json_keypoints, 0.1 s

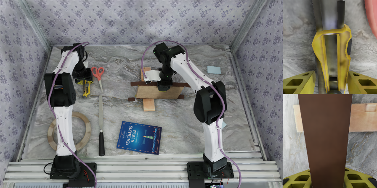R 377 -97 126, 0 13 -99, 100 5 0, 22. L 473 312 17, -4 -5 -100, 12 -99 4, 36. Camera -144 3 971, 49 0 -87, 0 -100 0
{"right": {"points": [377.9, -112.8, 245.0, 356.5, -97.7, 126.1, 398.4, -95.6, 126.2]}, "left": {"points": [478.0, 317.5, 136.7, 476.4, 284.4, 18.0, 469.7, 339.5, 15.7]}}

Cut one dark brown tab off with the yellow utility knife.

{"right": {"points": [378.7, -112.2, 242.2, 366.7, -97.9, 123.2, 386.7, -96.8, 123.0]}, "left": {"points": [476.0, 326.6, 133.2, 468.0, 316.2, 13.5, 465.5, 336.1, 13.6]}}
